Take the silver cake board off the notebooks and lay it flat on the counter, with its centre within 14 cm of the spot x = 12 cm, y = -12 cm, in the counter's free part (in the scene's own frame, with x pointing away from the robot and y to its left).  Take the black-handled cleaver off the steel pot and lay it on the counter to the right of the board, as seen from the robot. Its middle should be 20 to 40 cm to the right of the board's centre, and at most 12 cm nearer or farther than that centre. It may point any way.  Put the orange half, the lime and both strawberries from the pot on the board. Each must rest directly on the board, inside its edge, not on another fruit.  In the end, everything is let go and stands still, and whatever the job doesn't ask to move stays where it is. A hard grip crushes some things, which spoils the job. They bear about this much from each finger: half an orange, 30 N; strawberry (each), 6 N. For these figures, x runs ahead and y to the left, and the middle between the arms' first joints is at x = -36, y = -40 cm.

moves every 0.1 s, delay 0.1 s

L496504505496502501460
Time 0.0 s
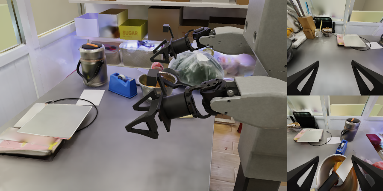C529 R506595507409539514515501599089e662580478 L489594388409538516517499599089e646579368

L492507511493504503460
L486512521487507505465
L480514524482508507486
L476517529480510507500
L475517528478511508500
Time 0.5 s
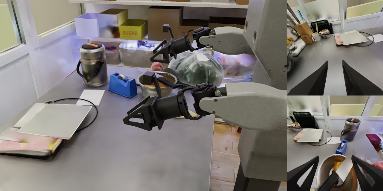C529 R506595507409539514515501599089e662580478 L484600397408536517525521594039e640581363

L474517528477512509500
L475517528478511509500
L474517527478511508500
L475516528477511508500
L474516527477511508500
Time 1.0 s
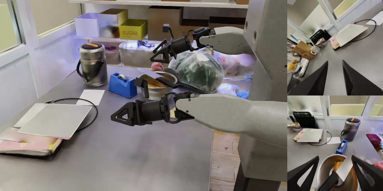C529 R506595507409539514515501599089e662580478 L474610413407531522536560571039e622585353

L473517525477510508500
L473517525478510508500
L473516527478511508500
L472517527477511508500
L470518526477510508500
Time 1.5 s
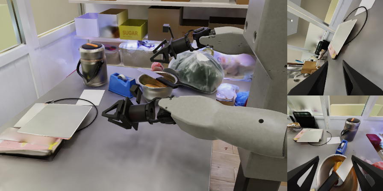C529 R506595507409539514515501599089e662580478 L464620429408528528536587533039e601587351

L467520524478509508500
L465521523479508508500
L468519515483506506500
L472516510488504504500
L483506505494502502500
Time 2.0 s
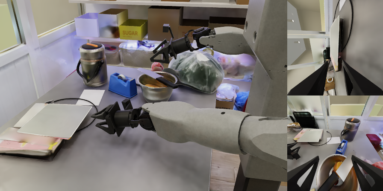C529 R506595507409539514515501599089e662580478 L451631440409527531527596494039e581586355

L492502502
hold
hold
hold
L490507504
L480512507
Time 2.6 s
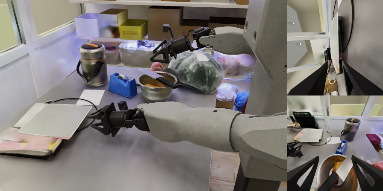C529 R506595507409539514515501599089e662580478 L448633440409527531526596491039e576585357

L472511510
L469504512
L471500512
L474500510
L485500506501500500494
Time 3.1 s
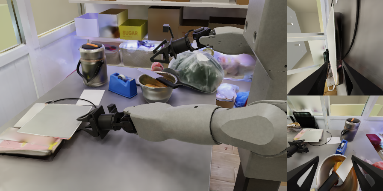C529 R506595507409539514515501599089e662580478 L436638445409528531526596490039e568585366

L494500502500500500494
L499499501500500500488
L499500499500500500488
L499500499500500500488
L500500498500500500488
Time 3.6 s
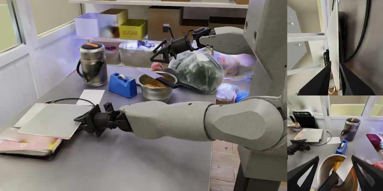C529 R506595507409539514515501599089e662580478 L434637446409527531526596491019e565584369

L500500499500500500489
L499500499500500500492
L500500499500500500495
L500500500500500500495
L500502500500500499495
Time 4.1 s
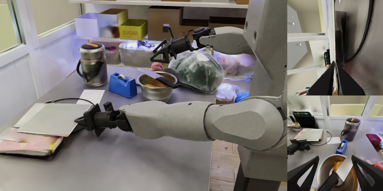C529 R506595507409539514515501599089e662580478 L433636446409526531524597491006e565584369

L501503499500500499504
L501503499
L501491499
L501478499
L503462498
L505451497
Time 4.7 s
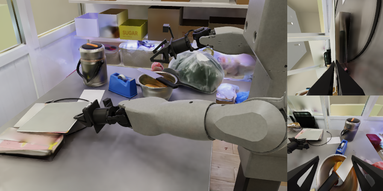C529 R506595507409539514515501599089e662580478 L433631447409528531527596491005e566584366

L508456496500500502504
L510465495
L507480497
L503491499
L499495500
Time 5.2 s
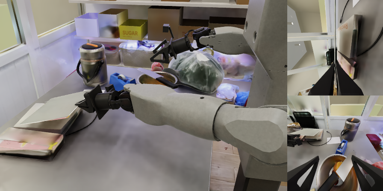C529 R506595507409539514515501599089e662580478 L437617444410529531528596490003e568583358

L499494501501500502504
L499493502
L499494502
L499497501
L499498501
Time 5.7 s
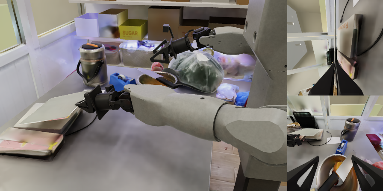C529 R506595507409539514515501599089e662580478 L437617444409528531527596491003e569583356

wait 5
L509500492
L517500484
L532503470
L541509456
L549510447
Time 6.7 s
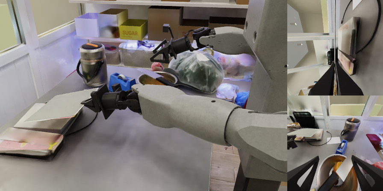C529 R506595507409539514515501599089e662580478 L445614439409526533525596492003e575583350

L552509447
L552507451
L534506469
L533506469
L520500480
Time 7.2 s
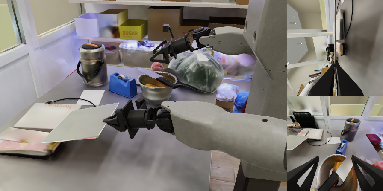C529 R506595507409539514515501599089e662580478 L466617418409528532526596491003e594578328

L529499473
L522505476
L532504471
L523504477
L531505474
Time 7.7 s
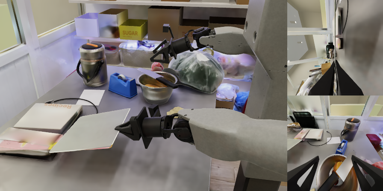C529 R506595507409539514515501599089e662580478 L478616407409527531526596491003e603572318

L522505479
L530507474500500500500
L521505479
L527516479
L530526477
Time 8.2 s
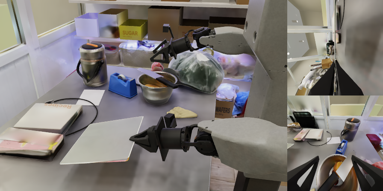C529 R506595507409539514515501599089e662580478 L489618396408525531524597492003e613565310

L527536482
L520544488499500497500
L509536493498500495526
L505527500498500492526
L501520501496501487516
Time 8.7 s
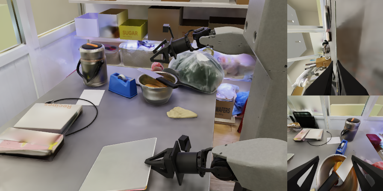C529 R506595507409539514515501599089e662580478 L500636390411532531531595490026e618564309

L498517499494500483500
L498510496494500484500
L499506496495500487500
L511502494497500493500
L521498491
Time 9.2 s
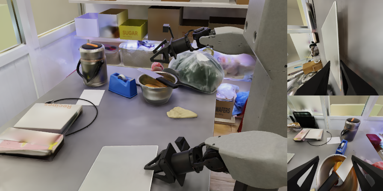C529 R506595507409539514515501599089e662580478 L500641389420554527551584482027e614562307

L527492491
L527487490
L515489494
L504496496
L499502497
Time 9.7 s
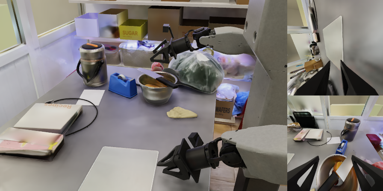C529 R506595507409539514515501599089e662580478 L509636387421555528552583482027e618556301

L500502499
hold
hold
hold
R503503498499504498472 L501487495501500500500
R506507496498508495472 L502473491503499499500
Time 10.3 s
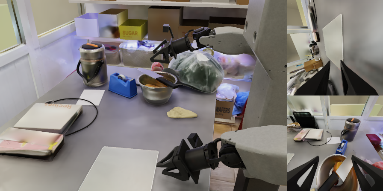C529 R506595507409540514516501599083e661580477 L509636386422556527553583482027e618555300

R510512491496514492484 L503464482509496498500
R507508492496510495500e499498482 L504477483508496498500
R510510491495512493500e498498481 L508481482509496496500
R508507498498508495500 L510487488508497495500
R510510494497513493500 L507482484514494496500
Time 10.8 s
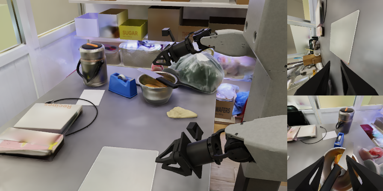C529 R510600506420551531537502593059e660580466 L508621377421555528557582501027e622546293

R513515488495518490500e489496462 L503482477519491495500
R511512490495514492500e492498479 L506491482512493496500e515486494
R500504489496503498500e499502505 L510502496503498497500e506493497
R500500504e502504521 L508504504e502498499
R505505501500507496500 L501492490510496498500
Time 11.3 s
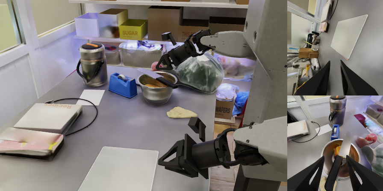C529 R514604503431560541552502585059e658579459 L510618371422554531561577518027e627540291

R504505496498506496500e496501497 L499491489510496498500e510493498
R500503493497503498500e498503507 L505499495503498499500e506495499
R497500498e502504521 L509506504e502499500
R500499506e503504523 L502500501e501499500
R505506498499507496500 L500492489510495497500
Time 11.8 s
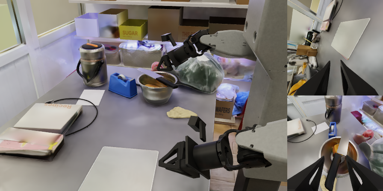C529 R516605502436563543557502582059e657580463 L509616369421553532561574528027e629539291

R505506496499507496500e495501493 L500492489510495497500e510494500
R502503494498504498500e497502505 L504500495503498499500e506496500
R501503496498503499500 L507499493509496496500
R503502505501504498500e498502507 L502494490509496497500e512496502
Re499503513 L502497494503498499500e507497501
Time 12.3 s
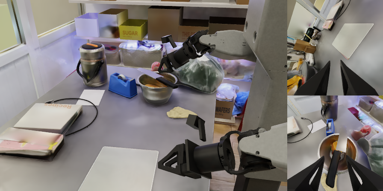C529 R518607501443567548565500576059e656581463 L507610361420550533560567545027e634537291

R501502497498503499500 L505497493510496496500
R502502501500503498500 L501487480520490495500
R501502499 L501484472522487494500
L506489474522488493500
L506489475523488493500e538513529
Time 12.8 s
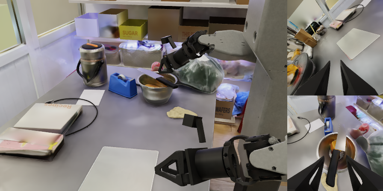C529 R518608501445568549566500575059e655581464 L506605354419547535557548567027e641536294

L504487473523488493500e539520537
L501483469525486493500e537524542
L499482468524485494500e531524541
L500484471522487494500e524524539
L500489481516491496500
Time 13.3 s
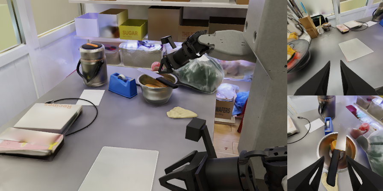C529 R518608500445568549566500575059e655581464 L507598342418543537546512588027e655543307

L500494488509494498500
L500498496503498499500e504513518
Le503512516
hold
L500501502
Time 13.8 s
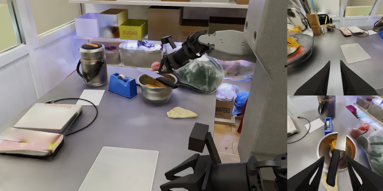C529 R518608500445568549566500575059e655581464 L507595336416541535539501592027e659549317

hold
hold
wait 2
Re501501508 Le500501501
R497509505500504500500
R496509506500504501500e494503503 Le500500500
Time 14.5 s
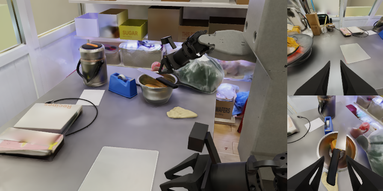C529 R518608500446568549567500574059e655582465 L507595337416541536539501592027e659549317

R494514508500506500500e489503496
R493519508500507501500
R491526509500508500500
R495523504500504500500
R498518501
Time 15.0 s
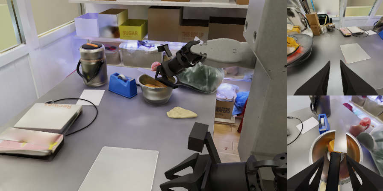C529 R515618504451568554574500568059e650583464 L507595337416541536539501592027e659549317

R500508501500501500460
R501503501500501500460
R501500501500500500460
R501500501500500500469
R501500500500500500469
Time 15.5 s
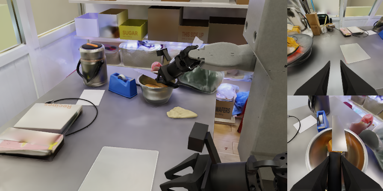C529 R514622504451568554574500567032e649583464 L507595337416541536539501592027e659549317

R501500501500500500469
R500486500
R500473500500498500490
R499465501500495501490
R499466501500492501490
R500480501500495501490e504498499
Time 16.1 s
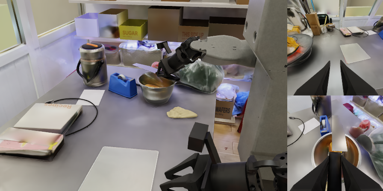C529 R514611504448569551570500572032e650583464 L507595337416541536539501592027e659549317

R501493501e502498494
R502499499
R501500498
hold
hold
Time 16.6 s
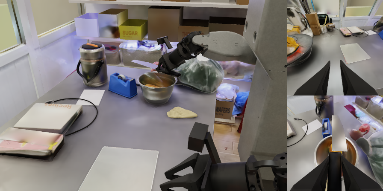C529 R514609504447569550568500573032e651583465 L507595337416541536539501592027e659549317

hold
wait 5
R496498487501495500490
R491496473500490500490
R493497480500492500490e501501510 Le500500500
R491497475501489500490
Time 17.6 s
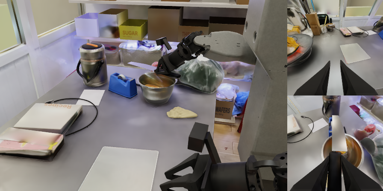C529 R512609497443569545562501578032e651583466 L507595337416541536539501592027e659549317

R493498483501492500490e499503521 Le500500500
R487498465500487500490
R491498481501492500490e495504522 Le500500500
R487500469501486500490
R483504455501480500490
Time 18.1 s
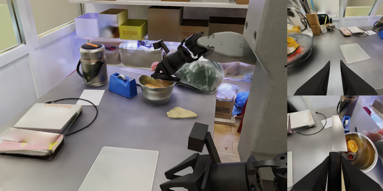C529 R508608482435569533546500589032e649585475 L507595337416541536539501592027e659549317

R479511444501476501490e484506523
R479517446501477501490e480506522
R484534462501483500490
R487547472502487500490
R493559490502494499490
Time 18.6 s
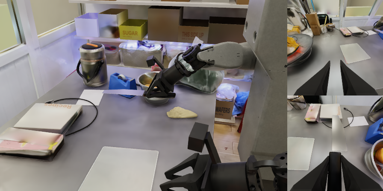C529 R500617455427568508512502599032e643587484 L507595337416541536539501592027e659549317

R497563499
R499554502
R499544502
R497529501
R497519503
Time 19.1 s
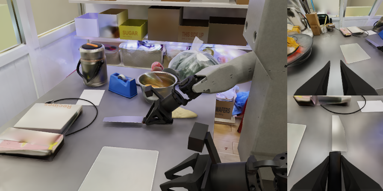C529 R500643453428569506509501600032e639588488 L507595337416541536539501592027e659549317

R497508503
R498502502
R498500501
R498499501
R498500501
hold
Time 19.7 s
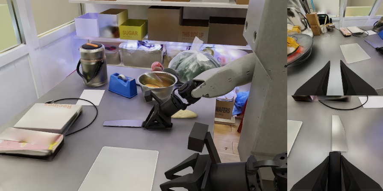C529 R499647454428569506509500600032e638588488 L507595337416541536539501592027e659549317

hold
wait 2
R500500500500500500521
R500500500500500500521
R500500500500500500519
hold
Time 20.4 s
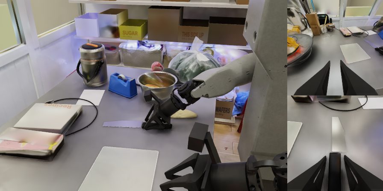C529 R498646454427568507509500600051e638588488 L507595337416541536539501592027e659549317

hold
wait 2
R501487500
R501473501
R500453505
R502445510
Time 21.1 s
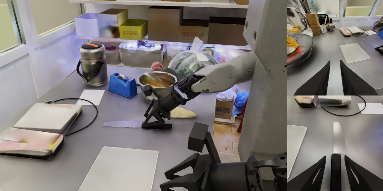C529 R498638453427568506508501600051e639588488 L507595337416541536539501592027e659549317

R504440518500503500500
R505441523499505500500
R509455538498511499535
R511468549497517498535
R514485557496521496521
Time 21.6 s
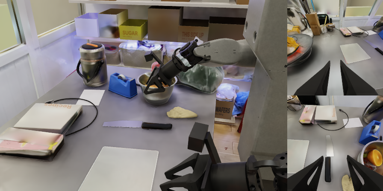C529 R500610472429569517524501597081e643587484 L507595337416541536539501592027e659549317

R514495557495523495500
R514502557495523495500
R513505555495522496500
R511515547495516494500
R509523539496511492500e484501482
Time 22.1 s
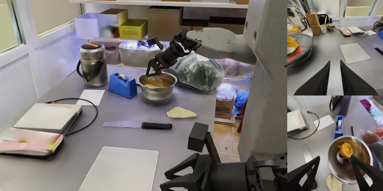C529 R507611502446576536559504581084e643586470 L507595337416541536539501592027e659549317

R505527526497506492500e485502493
R502526518498503493500
R500516506498500496500
R500506504
hold
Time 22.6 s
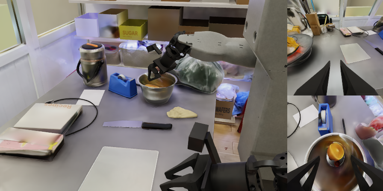C529 R509621511456582536563500577084e638587468 L507595337416541536539501592027e659549317

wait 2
R500507499499501499500
R501514499499502498500
R502516499499503498500
R501511498499502499500
R501508499499502499500
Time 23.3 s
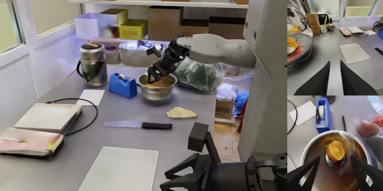C529 R509625510458583536564500577084e638587467 L507595337416541536539501592027e659549317

R501508500
R501509499499502499500e499501502
R501509499
R500508500499502499500
R501507501
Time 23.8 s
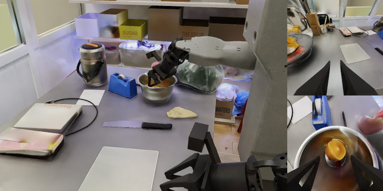C529 R510629510460584536566500575084e637587467 L507595337416541536539501592027e659549317

R500504500
R501502500
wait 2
R498508502
R495515505
R493518508
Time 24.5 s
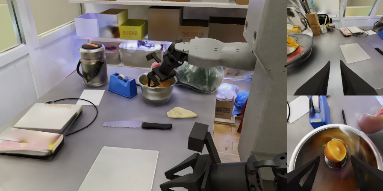C529 R509632510460585535567500574084e636587467 L507595337416541536539501592027e659549317

R491516511
R493517510
R493517509
R495508506501500500495
R498502504500500500495
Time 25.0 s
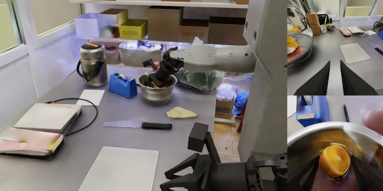C529 R506640513461585535567500574083e633588471 L507595337416541536539501592027e659549317

R499500502500500500492
R500499502501500500492
R499499501501499500492
R499499501500499500492
R500499501500500500492
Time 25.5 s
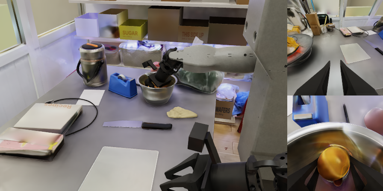C529 R506640514461585535567500574069e633588472 L507595337416541536539501592027e659549317

R500499500500500500492
R500500500500500500492
R500500500500500500492
R500500500500500500494
hold
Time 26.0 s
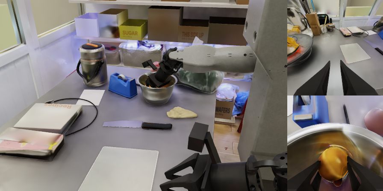C529 R506640514461585535567500574056e633588472 L507595337416541536539501592027e659549317

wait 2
R500489500500500500506
R500478500
R500466497501494502500
R501461493501488503500e518499522
R504460494502484504500
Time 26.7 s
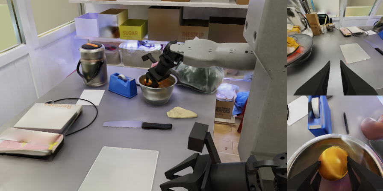C529 R504628511456584532561501579056e635588475 L507595337416541536539501592027e659549317

R507462499504484504500
R507463500505485504500
R505464495503485503500
R504472496502488502500
R504477500503490502500e509491552
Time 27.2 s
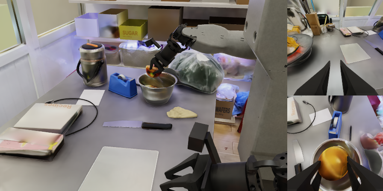C529 R506612508444580522539502592056e643586492 L507595337416541536539501592027e659549317

R503485504503494501500
R502495504
hold
R501502498
hold
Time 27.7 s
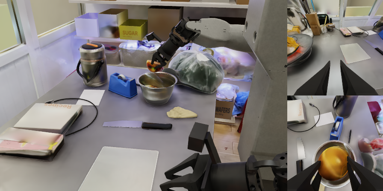C529 R507608510443579521534500594056e644584505 L507595337416541536539501592027e659549317

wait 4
R496498487500495500500
R492496474500490500500
R485492457501482500500
R479487452502478500500
R476487446503475500500e451486566
R474488444504473501500e440484563
